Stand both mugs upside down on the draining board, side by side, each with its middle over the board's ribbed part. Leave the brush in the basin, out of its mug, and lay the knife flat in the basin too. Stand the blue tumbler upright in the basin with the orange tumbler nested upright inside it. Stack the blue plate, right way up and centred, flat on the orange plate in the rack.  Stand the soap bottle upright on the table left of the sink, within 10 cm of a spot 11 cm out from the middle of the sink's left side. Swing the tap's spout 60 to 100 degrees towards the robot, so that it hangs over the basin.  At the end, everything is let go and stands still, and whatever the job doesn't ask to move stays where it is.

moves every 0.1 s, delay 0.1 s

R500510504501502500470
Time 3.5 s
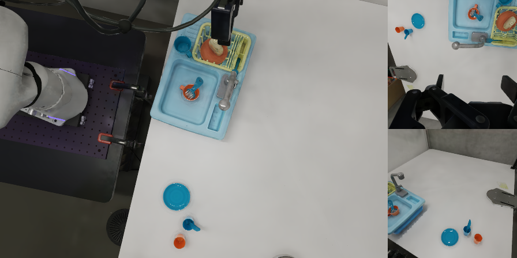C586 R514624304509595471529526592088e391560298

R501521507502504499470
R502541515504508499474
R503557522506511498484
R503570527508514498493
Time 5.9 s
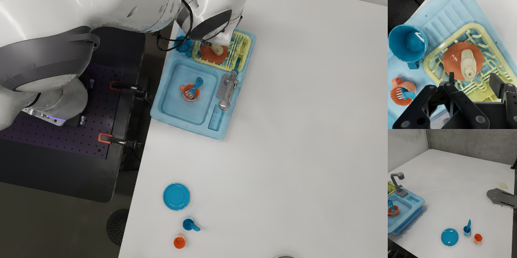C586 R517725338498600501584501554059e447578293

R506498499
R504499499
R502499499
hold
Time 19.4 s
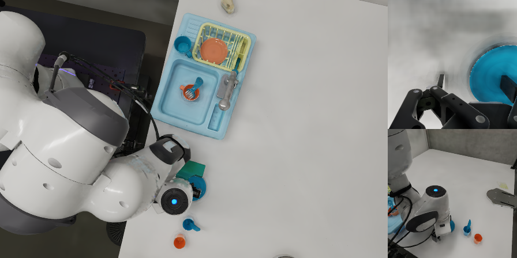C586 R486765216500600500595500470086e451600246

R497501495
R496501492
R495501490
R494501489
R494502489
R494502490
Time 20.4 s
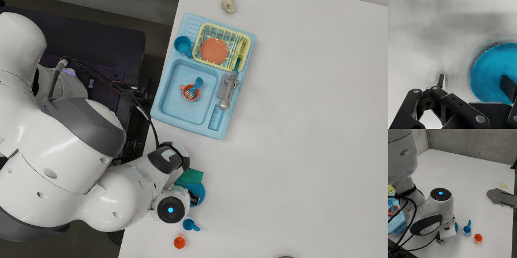C586 R485765210502600499595498469086e449601243

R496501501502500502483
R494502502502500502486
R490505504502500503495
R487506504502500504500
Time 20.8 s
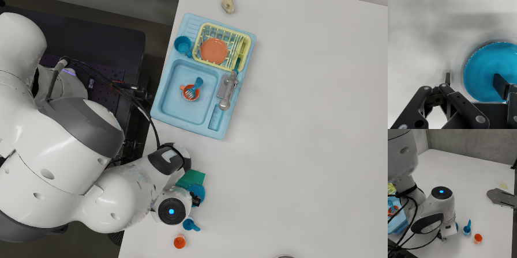C586 R487764209503600498595497469069e448600243

R488506504502500504500
R487506505502500504500
R487506505502500504500
R487506505502500504500
R487506505502500504500
R487506505502500504500
R487506505502500504500
R487506505502500504500
R487506505502500504500
R487506505502500504500
R487506505502500504500
R487506505502500504500
R487503505502500504518
R487501505502500504518
R488500504502500503514
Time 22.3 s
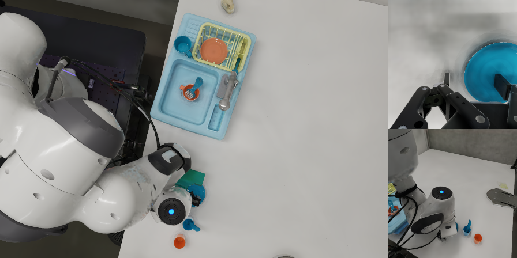C586 R487765209503600499595497469076e448600243

R491497503501500503505
R492488503
R491481505
R495473506501502502500
R498466507501504503500
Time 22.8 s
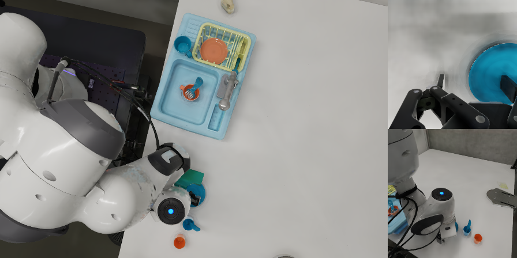C586 R486765210502600499595498469086e448601243

R513463514502511503500
R526462520502517503500
R539466526501521503500
R547471527501523503500
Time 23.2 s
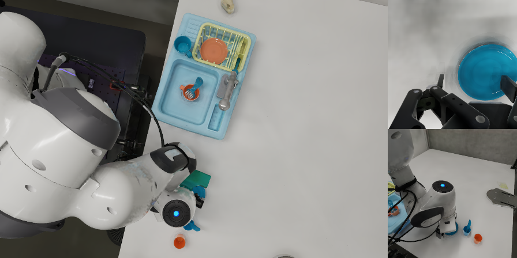C586 R491759211502600500591498460086e449597247

R536484520500519503500
R523495513500515503500
R506499504500510503500
R497501498500507503500
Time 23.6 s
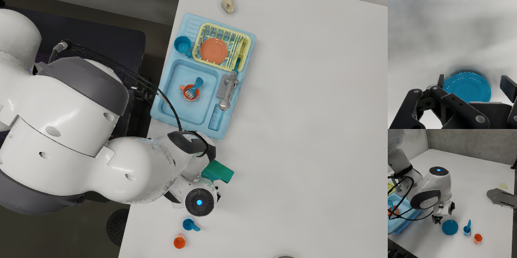C586 R504755219503600500584498445086e453595255

R494500496500504503500
R495497497500503503500
R497496499500503503500
R498495500500502503500
